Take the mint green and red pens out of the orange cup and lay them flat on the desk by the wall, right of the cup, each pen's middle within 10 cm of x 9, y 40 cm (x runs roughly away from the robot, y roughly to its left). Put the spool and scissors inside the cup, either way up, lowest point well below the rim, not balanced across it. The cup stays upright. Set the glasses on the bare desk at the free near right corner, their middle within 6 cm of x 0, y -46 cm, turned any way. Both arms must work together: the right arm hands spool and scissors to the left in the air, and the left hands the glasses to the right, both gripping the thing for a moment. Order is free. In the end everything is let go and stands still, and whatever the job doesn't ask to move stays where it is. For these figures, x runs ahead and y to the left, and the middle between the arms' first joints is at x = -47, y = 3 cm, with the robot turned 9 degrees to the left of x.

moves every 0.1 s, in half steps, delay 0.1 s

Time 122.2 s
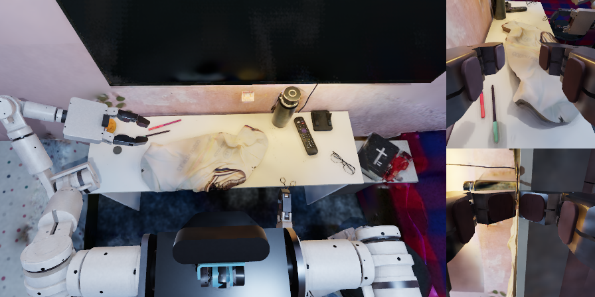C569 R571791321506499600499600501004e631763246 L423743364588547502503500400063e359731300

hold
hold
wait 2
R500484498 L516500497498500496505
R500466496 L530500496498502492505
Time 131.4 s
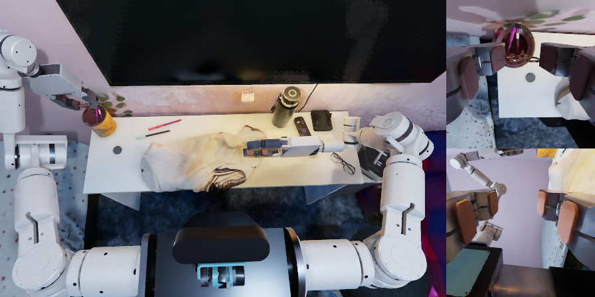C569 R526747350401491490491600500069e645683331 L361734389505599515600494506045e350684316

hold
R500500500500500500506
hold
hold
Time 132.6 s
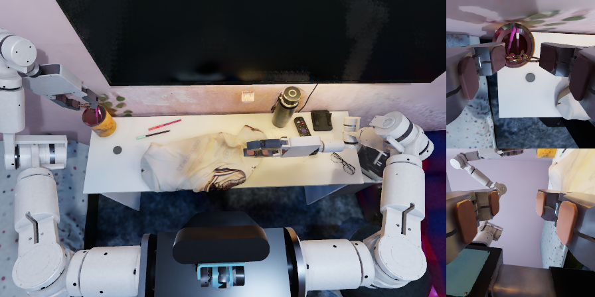C569 R526747350401491490491600500071e645683331 L361734389505599515600494506045e350684316

hold
hold
R500500500500500500505
hold
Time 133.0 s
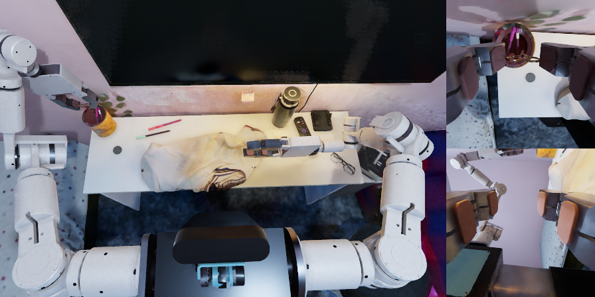C569 R526747350401491490491600500071e645683331 L361734389505599515600494506045e350684316

hold
R500500500500500500507
hold
hold
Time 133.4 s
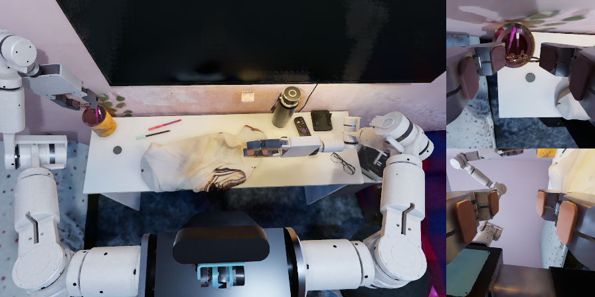C569 R526747350401491490491600500070e645683331 L361734389505599515600494506045e350684316

hold
hold
hold
hold
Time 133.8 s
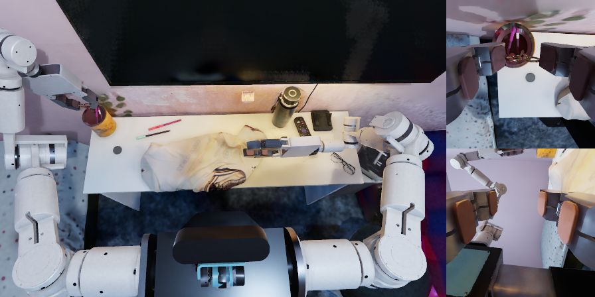C569 R526747350401491490491600500070e645683331 L361734389505599515600494506045e350684316

hold
R500500500500500500506
hold
hold
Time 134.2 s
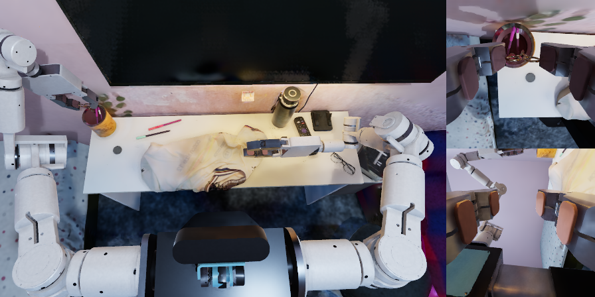C569 R526747350401491490491600500071e645683331 L361734389505599515600494506045e350684316

hold
hold
R500500500500500500505
hold
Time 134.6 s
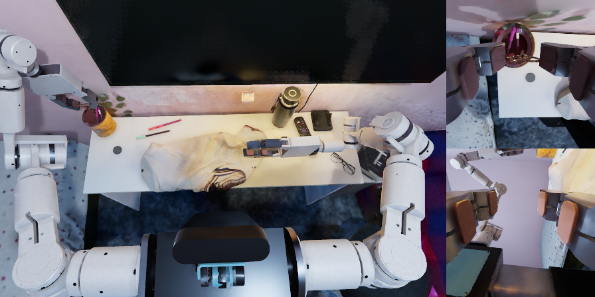C569 R526747350401491490491600500068e645683331 L361734389505599515600494506045e350684316

hold
R500500500500500500506
hold
hold
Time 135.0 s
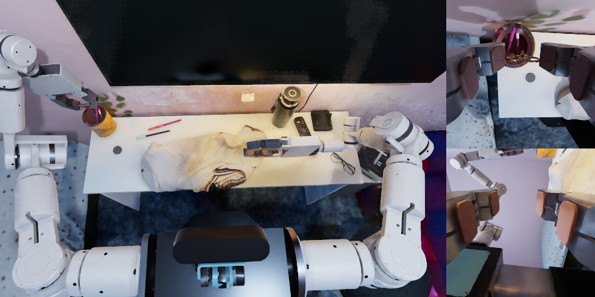C569 R526747350401491490491600500072e645683331 L361734389505599515600494506045e350684316

hold
hold
R500502500500500500506
hold
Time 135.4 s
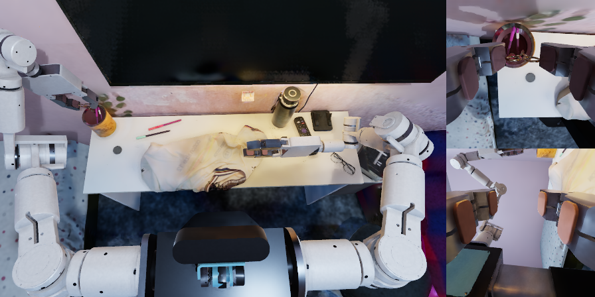C569 R526747350401491490491600500069e645683331 L361734389505599515600494506045e350684316

hold
R500500500500500500505
hold
hold
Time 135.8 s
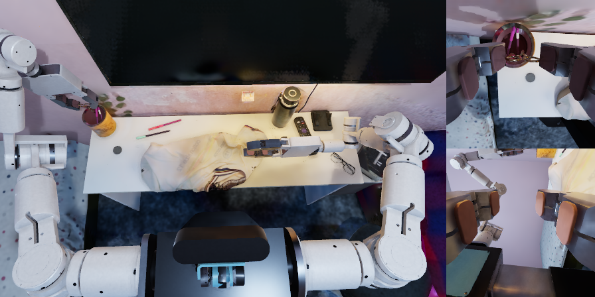C569 R526747350401491490491600500072e645683331 L361734389505599515600494506045e350684316

hold
hold
R500500500500500500507
hold
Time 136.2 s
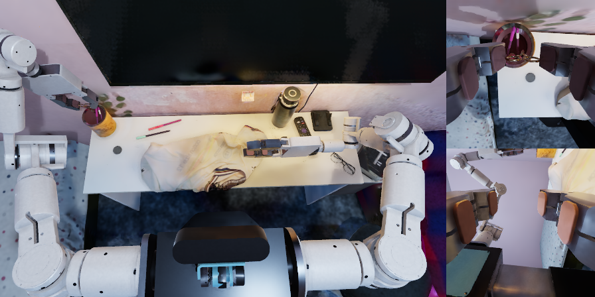C569 R526747350401491490491600500068e645683331 L361734389505599515600494506045e350684316

hold
hold
L496512500500500498500
R500500500500500500505 L494526502500500494500
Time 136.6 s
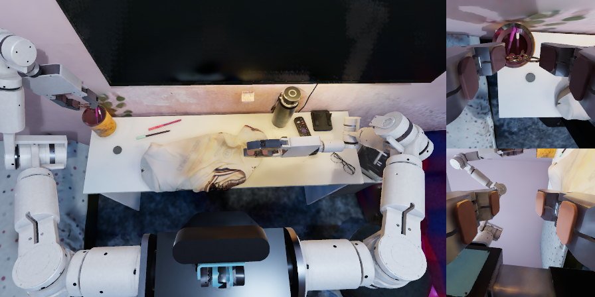C569 R526747350401491490491600500072e645683331 L361736389506599516600493506045e349686315

L488552501499500488500
L484570501499500484500
R500500500500500500506 L488568499499500488500
L492560500498500494500
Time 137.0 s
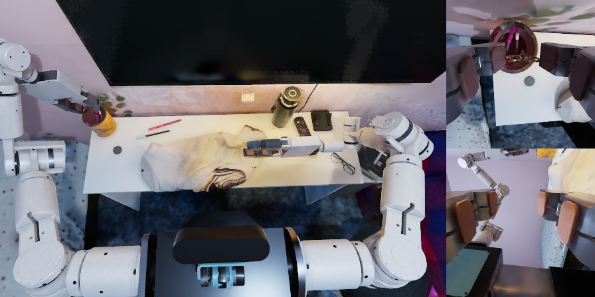C569 R526747350401491490491600500069e645683331 L359748390514598515599485505045e346693312

L498554502
L502550502
L502542500
R500500500500500500505 L502534500
